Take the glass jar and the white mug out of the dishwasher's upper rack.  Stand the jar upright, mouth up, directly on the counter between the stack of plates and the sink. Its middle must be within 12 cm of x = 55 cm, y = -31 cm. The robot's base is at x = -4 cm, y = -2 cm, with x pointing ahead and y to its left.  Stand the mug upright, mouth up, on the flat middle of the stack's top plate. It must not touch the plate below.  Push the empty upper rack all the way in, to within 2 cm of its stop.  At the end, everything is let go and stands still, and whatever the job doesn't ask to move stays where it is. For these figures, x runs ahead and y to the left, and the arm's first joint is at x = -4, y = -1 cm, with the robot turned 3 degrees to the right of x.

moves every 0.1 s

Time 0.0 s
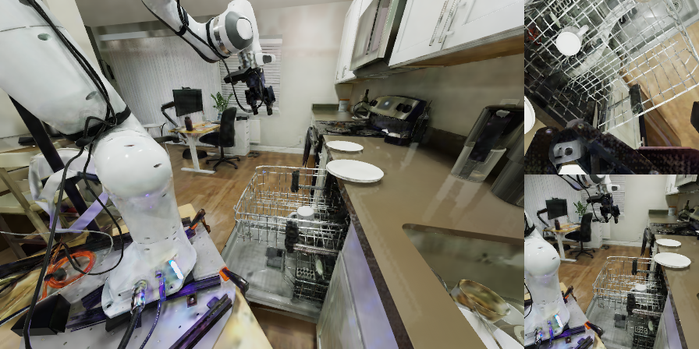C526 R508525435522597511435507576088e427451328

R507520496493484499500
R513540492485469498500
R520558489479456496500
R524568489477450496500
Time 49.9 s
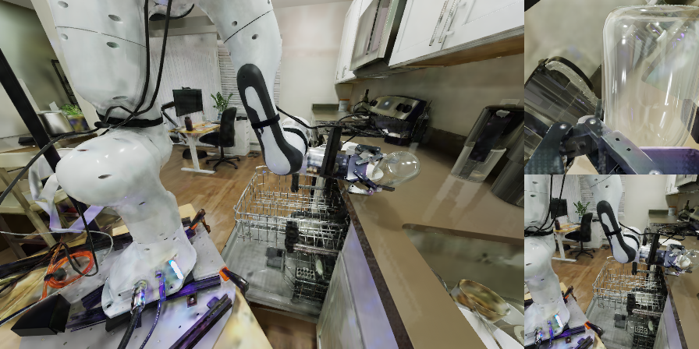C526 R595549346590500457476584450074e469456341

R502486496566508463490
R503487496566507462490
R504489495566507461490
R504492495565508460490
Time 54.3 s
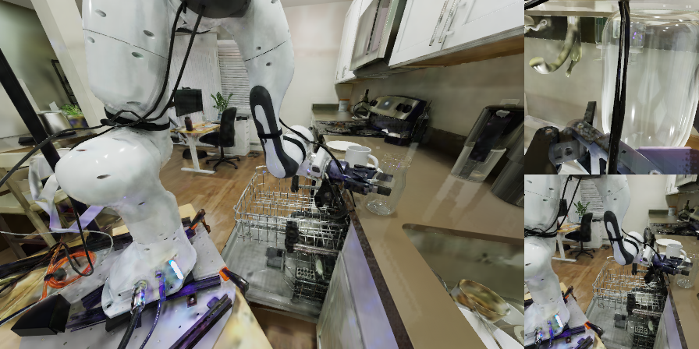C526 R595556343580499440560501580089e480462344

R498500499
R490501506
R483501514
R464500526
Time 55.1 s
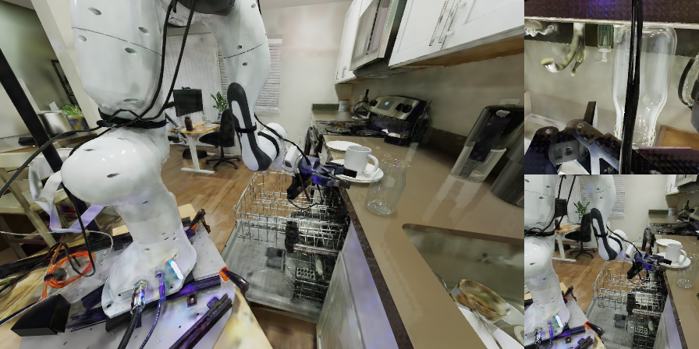C526 R572559356580503441559504580089e470458348

R403503540503498503500
R413512552506495508500
R423519562508493512500
R430527571510492516500
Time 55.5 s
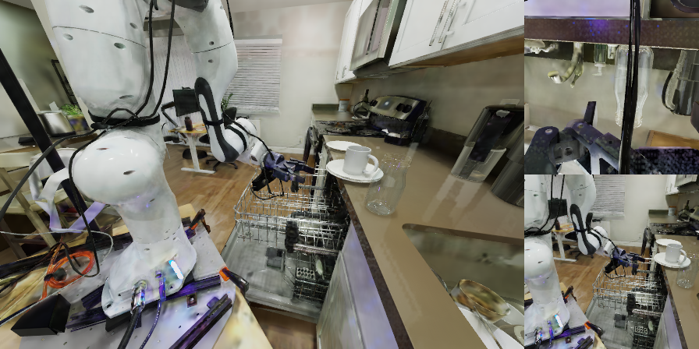C526 R546564373583515446554504584089e457455351

R434531574510492519500
R435533577510492520500
R436534579510492520500
R437536581510492521500
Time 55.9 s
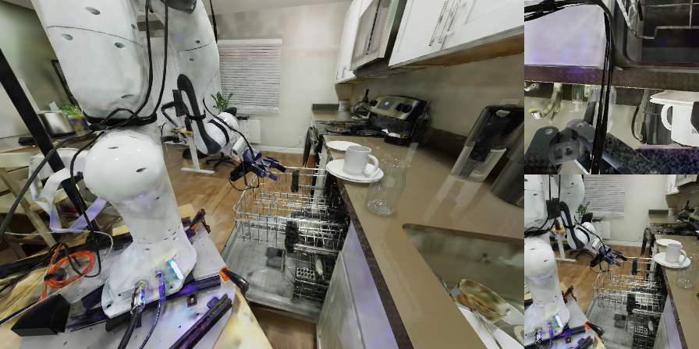C526 R525574395583537458543505590089e451454353

R436538582510493522500
R435541583509493522500
R434544584509493523500
R433546585508493523500
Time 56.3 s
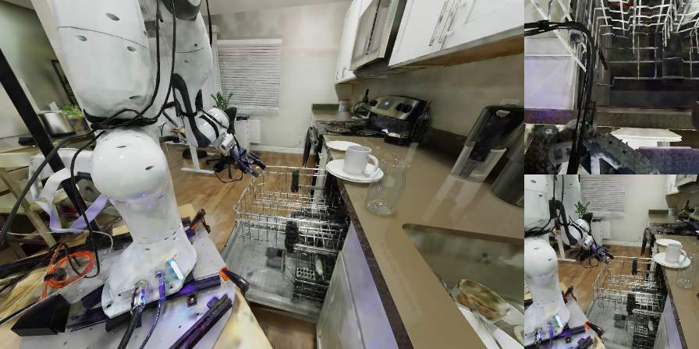C526 R508582415579555471533502595089e451455357

R432548584508494524500
R435551580507495523500
R437554576506496521500
R447561562503498516500
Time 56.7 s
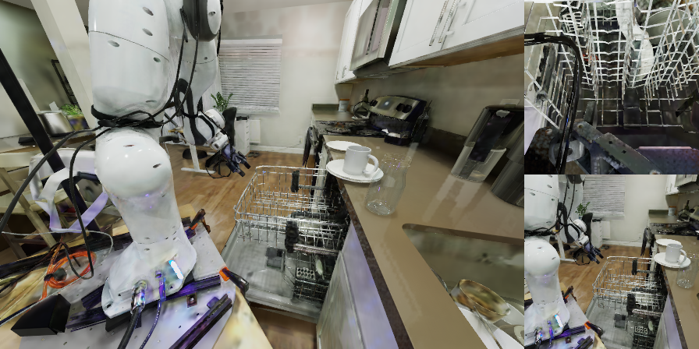C526 R487595440566574486521499598089e458461367

R455568551501500512500
R468574539500502507500
R477577531500504504500
R492576522499505501500
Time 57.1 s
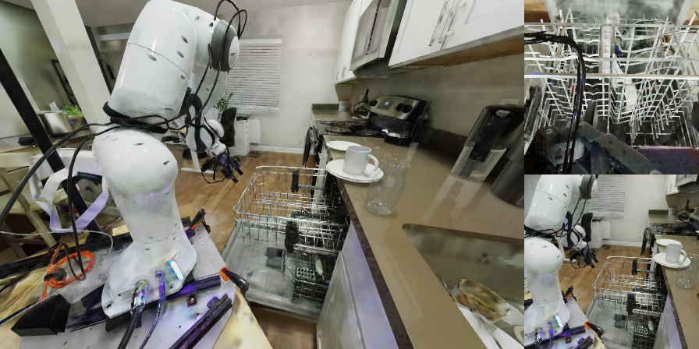C526 R477611451560579489519499598089e465472380

R502572515499505500500
R512558510499504499500
R517545506500504498500
R520529504500503498500
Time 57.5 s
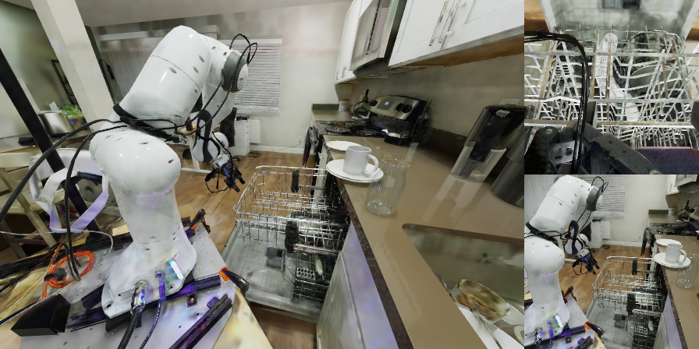C526 R480626452559579487520501598089e470482388

R520518502501503498500
R519512501501503499500e499507506
R517509500e498504504
R518508498
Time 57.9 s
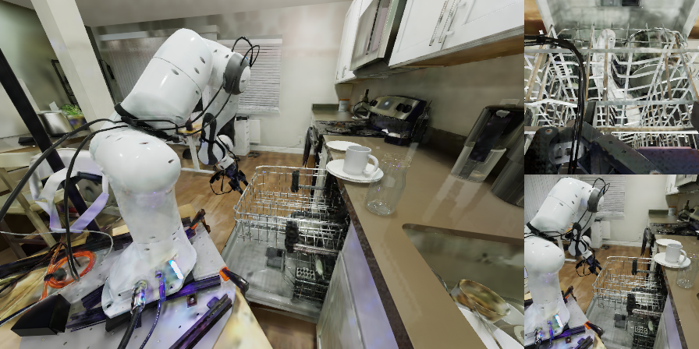C526 R485629452559580487522500598089e471484389

R518505498
R519502497
R523501496499501497500
R533500493499501496500
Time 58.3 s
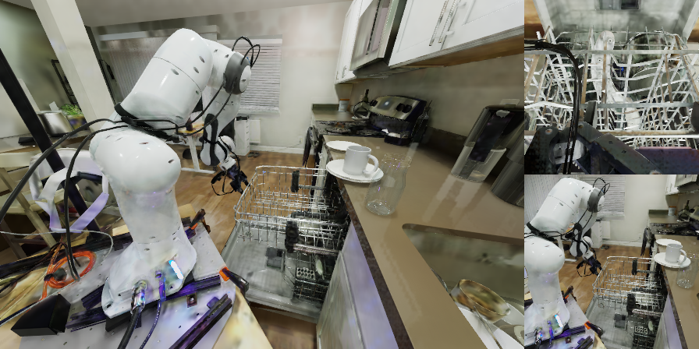C526 R486630452557581488521500598089e472484389

R544499490499501496500
R560498486499501494500
R574496484498501493500e509496491
R592495480498502491500e512498490
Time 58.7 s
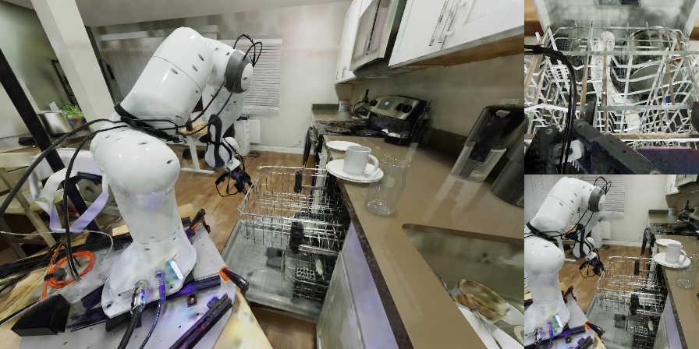C526 R494631450557581488521500598088e474484387

R603494477497502489500
R609494476497502488500
R611494475497502488500
R610493475496502487500
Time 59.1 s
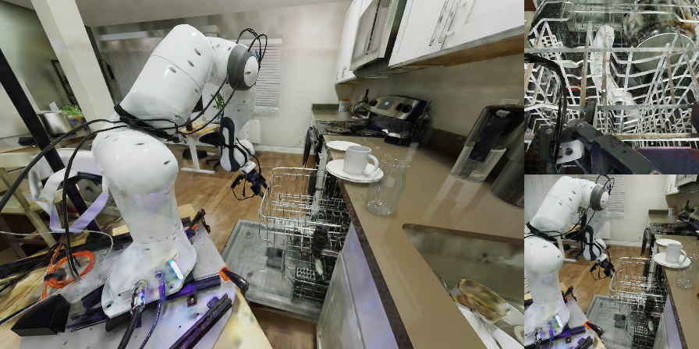C526 R518631445562578488521499598088e478484384

R609493475496502487500
R609494475495502486500
R609493475495502486500
R610493475495502486500
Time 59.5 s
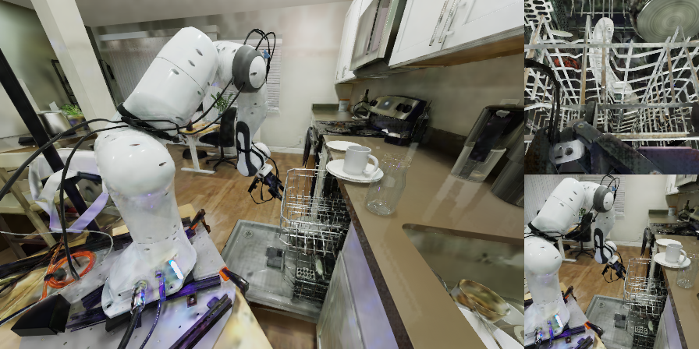C526 R539630440567573487521498598088e483486382

R611493474495502486500
R610494475495502487500
R608494475495502487500
R601494477496502489500
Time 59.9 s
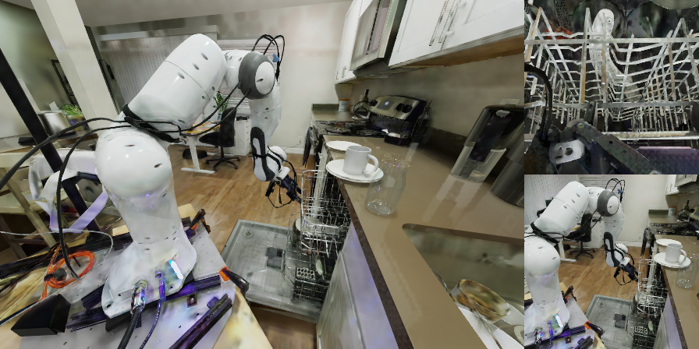C526 R565630434572568486521498598088e490491380

R594495478496502491500
R582495481496501492500
R572495483497501493500
R563495485497501493500
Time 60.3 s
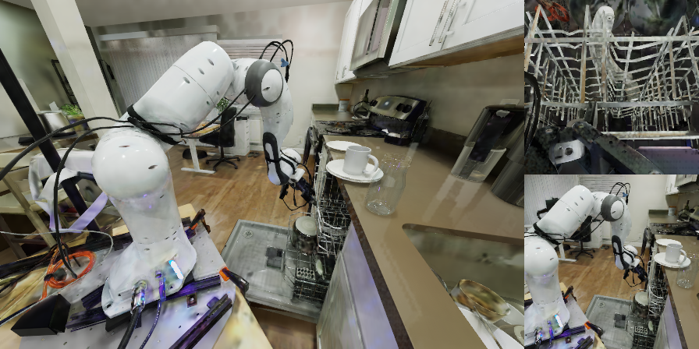C526 R580630431573566485521498598088e495495378

R557495486497501493500
R551495488497501494500
R547496489497501494500
R544496489497501494500
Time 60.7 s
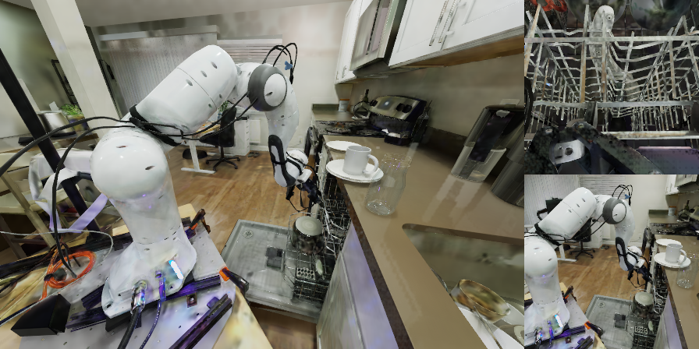C526 R589630429574566485521498598088e498498376

R542496489497501494500
R542496490497501494500
R542496490497501494500
R542496490497501494500
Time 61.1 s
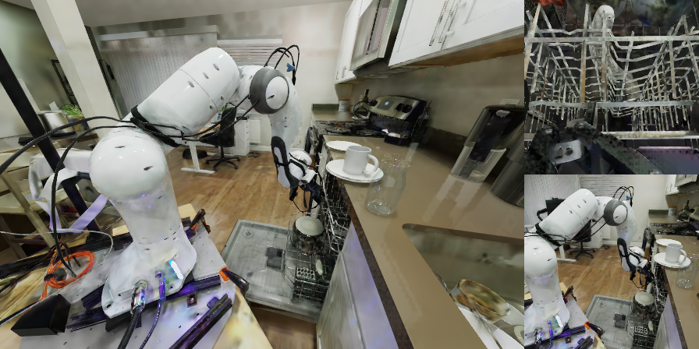C526 R593630428574566485521498598088e500500376

R542496490497501494500
R542496490497501494500
R541496490497501494500
R537496491497501494500
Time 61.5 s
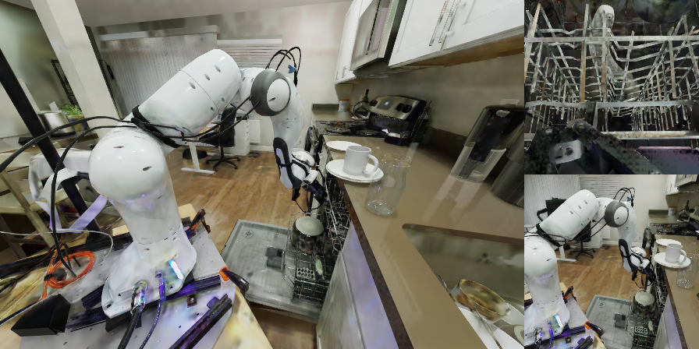C526 R595630427574566485521498598088e501501375

R537496491497502494500
R537496491497502494500
R537496491497502494500
R537496491497502494500
R537496491497502494500
R537496491497502494500
R537496491497502494500
R517494496497502494500
R497493501497502494500
R479486505497502494500
R461479509497502494500
R446469511498502495500
R439462509498502496500
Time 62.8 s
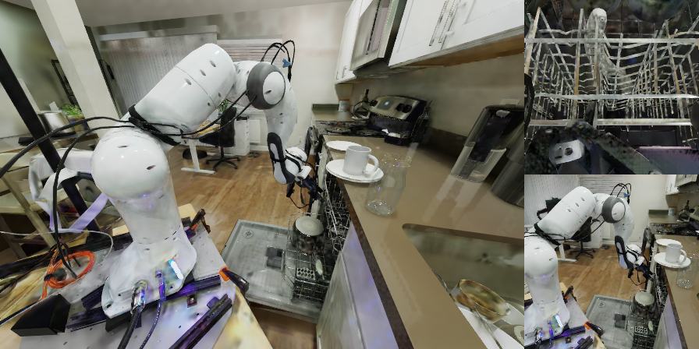C526 R587624433576564486519499598088e496496377

R454470499498503497500
R471480491498504498500
R486492485499505498500
R494501484499505498500
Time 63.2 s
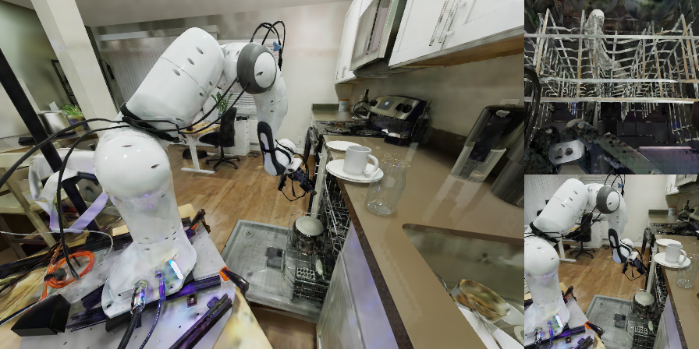C526 R578617435577563486518499598088e491488377

R497505486499505498500
R498505489499505498500
R498504493499504499500
R499503497
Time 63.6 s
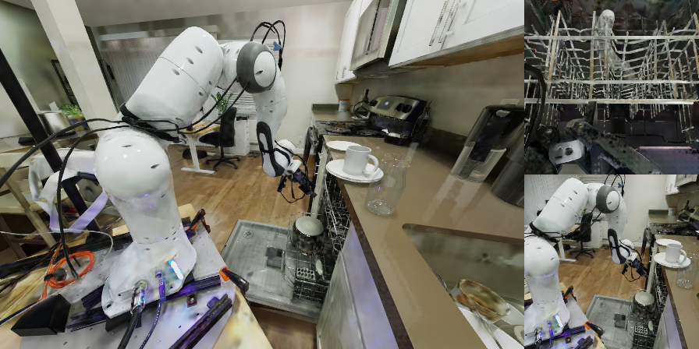C526 R578618431576562483522500598088e490487377

R499502501
R500502503
R500502503
R501502503
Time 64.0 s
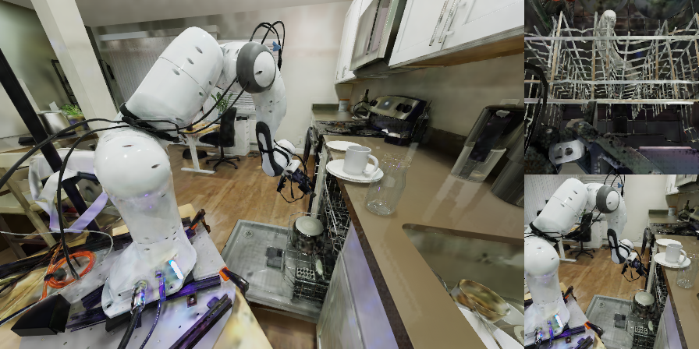C526 R577618431577562482523500597088e490487377

R501502502
R502502502
R503501502
R503501502
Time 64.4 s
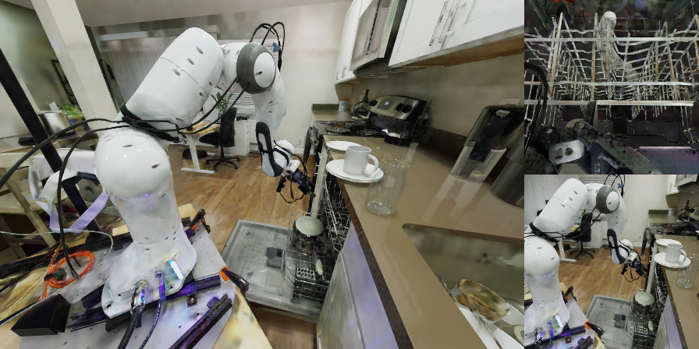C526 R577618431576562482523500597088e490488377

R502500501
R502500501
hold
hold
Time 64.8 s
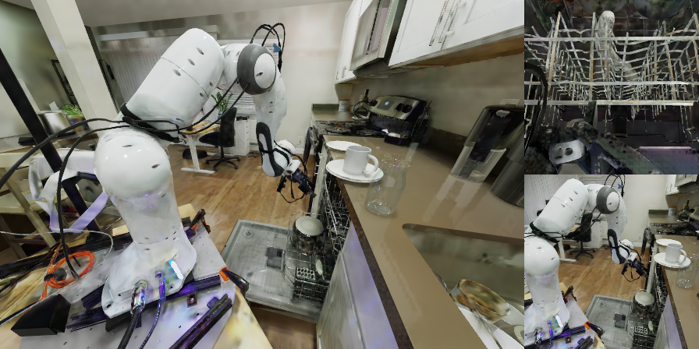C526 R577618432577562482523500597088e490488377

hold
hold
hold
hold
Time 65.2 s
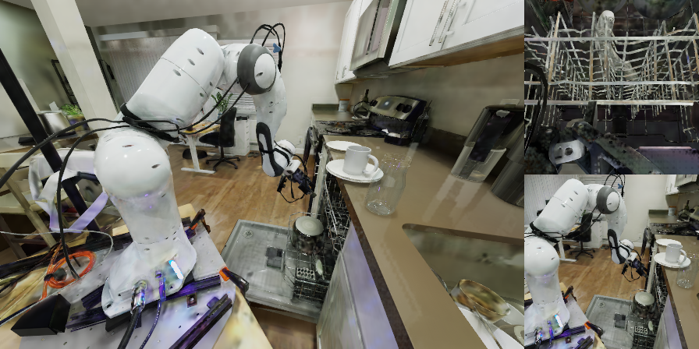C526 R577618432577562482523500597088e490488377

hold
hold
hold
hold
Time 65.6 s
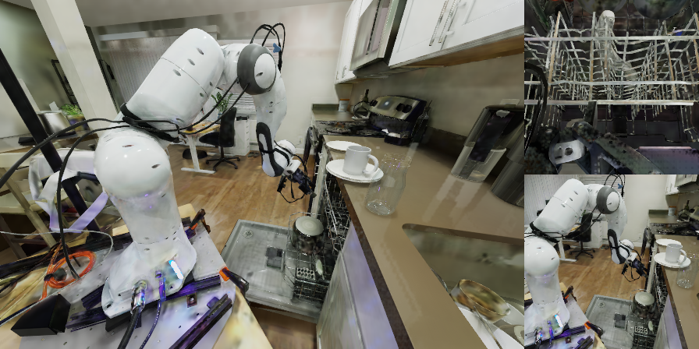C526 R578618432577562482523500597088e490488377

hold
hold
hold
hold
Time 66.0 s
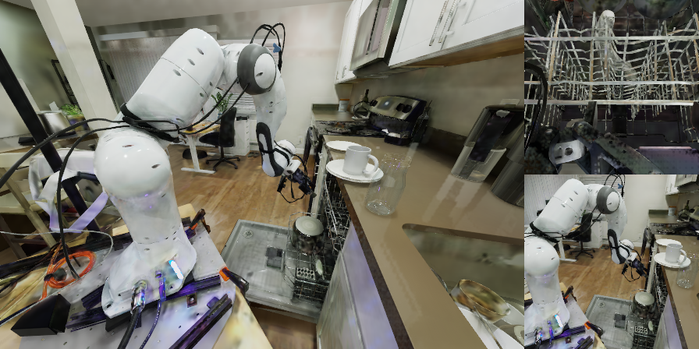C526 R578618432577562482523500597088e490488377

done
